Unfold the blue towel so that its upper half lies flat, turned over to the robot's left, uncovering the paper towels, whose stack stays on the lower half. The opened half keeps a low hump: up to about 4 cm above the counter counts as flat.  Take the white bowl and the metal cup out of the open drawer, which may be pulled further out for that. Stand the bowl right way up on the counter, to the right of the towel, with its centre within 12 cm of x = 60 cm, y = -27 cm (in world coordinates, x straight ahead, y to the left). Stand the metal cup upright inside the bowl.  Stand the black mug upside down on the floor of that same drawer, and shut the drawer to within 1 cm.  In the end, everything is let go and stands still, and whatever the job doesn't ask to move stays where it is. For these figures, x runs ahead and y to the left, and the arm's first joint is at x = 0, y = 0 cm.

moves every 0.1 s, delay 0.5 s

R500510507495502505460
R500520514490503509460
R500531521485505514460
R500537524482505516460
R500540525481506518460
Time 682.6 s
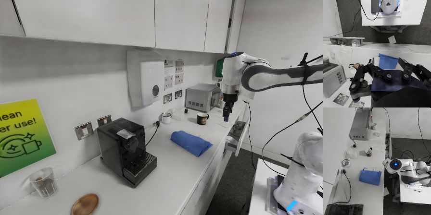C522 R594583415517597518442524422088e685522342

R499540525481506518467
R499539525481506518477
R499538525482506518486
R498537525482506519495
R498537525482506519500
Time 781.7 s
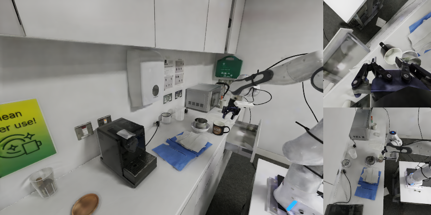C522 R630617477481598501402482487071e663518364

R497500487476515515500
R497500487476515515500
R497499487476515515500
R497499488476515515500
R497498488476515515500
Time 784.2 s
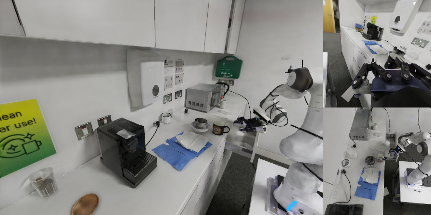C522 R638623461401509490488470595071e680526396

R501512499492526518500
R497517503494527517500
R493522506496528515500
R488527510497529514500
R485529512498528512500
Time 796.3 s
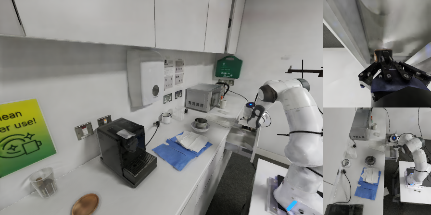C522 R715665536536582545422500563019e667546424

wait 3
R501510499
R501521499
R501530500
R500534502
R499529504
R499522506
R497518503
R495516500
R492516496
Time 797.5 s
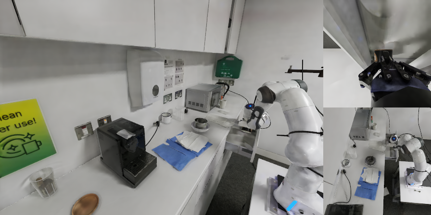C522 R715669535537582543423501564019e667547425

R490520491
R489524488
R488527484
R488530482
R488533481
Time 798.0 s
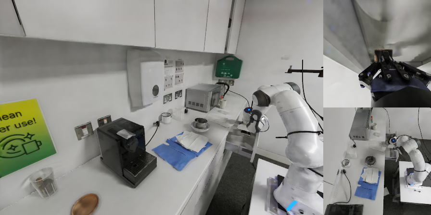C522 R715677535538582544423501564019e664553430

R490534481499501503490
R492534482499501503490
R494531483
R496528484
R497525485
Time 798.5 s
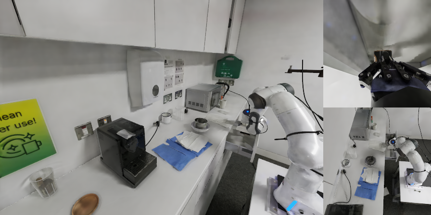C522 R712679534538580546422501563019e658556431

R498522486
R498521487
R498521487
R498519488
R499516488
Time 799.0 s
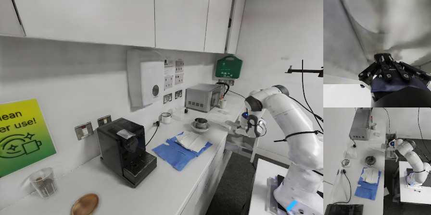C522 R709685532537581545422501563019e655560432

R499513489
R500512490
R500511490
R500511490
R500510490
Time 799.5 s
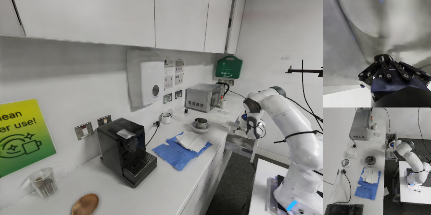C522 R709689531537581545422501563019e653562433

R500508492
R500504494
R501501496
R501499498
R500497500
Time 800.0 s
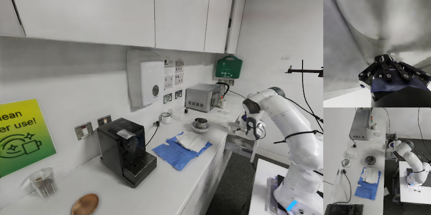C522 R708690530537581545423500563019e653563434

R500497501
R500496501
R500496501
R500497501
R500497501
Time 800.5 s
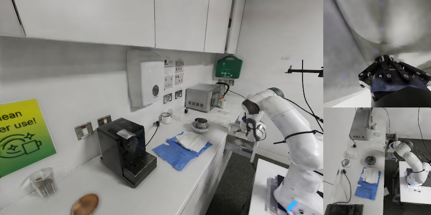C522 R709693528536582544423500564018e652565434

R500497501
R499497501
R499495501500500500526
R498494500500500500526
R494485495500500500526
R490477489500500500517
R488468482496498500508
R486462479492496500500
R491459479485492500500
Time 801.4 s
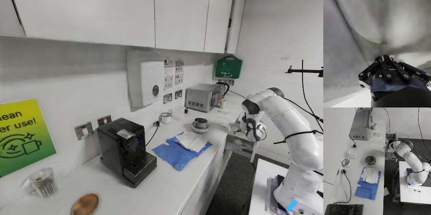C522 R709693528536582544423500563023e652564434

R495456481481489501500
R501452485479486502500
R507448488478484502500
R510451488479484501500
R508459489479483501500
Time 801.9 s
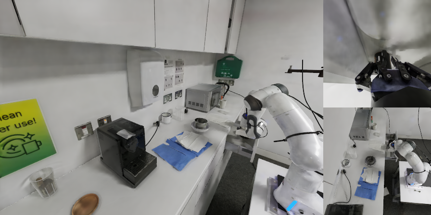C522 R706684525536583543421503561044e654555429

R508469489481482502500
R510476489482481502500
R516484488485479503500
R521488487488478503500
R524494485491478504500
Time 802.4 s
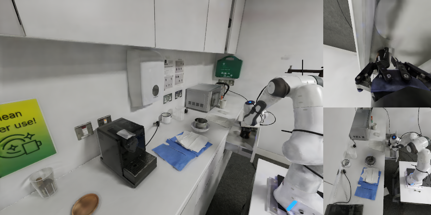C522 R707667520529592525411516543044e674537415

R526497483493477505500
R525499480494477506500
R524500478495477506500
R523499477495477506500
R522499476495477506500
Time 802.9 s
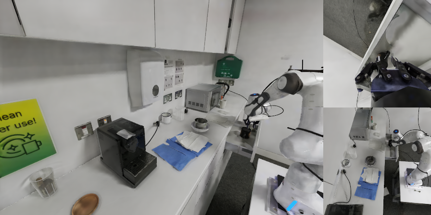C522 R710658514521597513403520511044e680532408

R522498477496477507500
R522498477496477507500
R522500478496477507500
R521502480497477507500
R517512485500477508500
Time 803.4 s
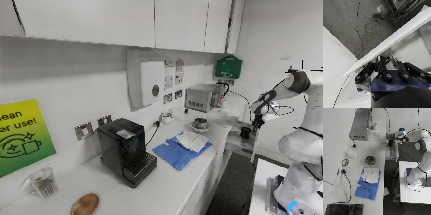C522 R720658507510599511404513477044e686531404

R513521489502477509500
R507529496504482508500
R504533502505487508500
R502531507505492507500
R502527510505495506500
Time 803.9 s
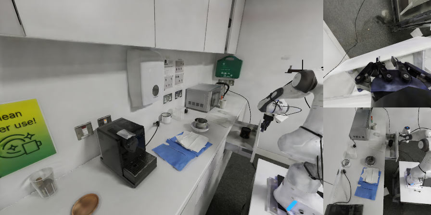C522 R728658498499600508416504445044e692531400

R504520511505498504500
R505516511505499503500
R505514511504500503500
R505513510504500503500
R506514510504500503500
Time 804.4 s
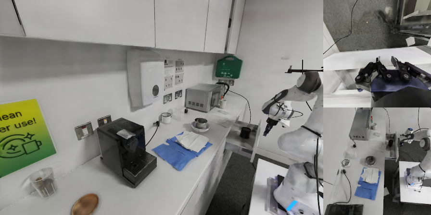C522 R729666494488599510432499427044e698533400

R506514510504501503500
R506513510504501503500
R506511510503502503500
R506508510502503502500
R507506510502504502500
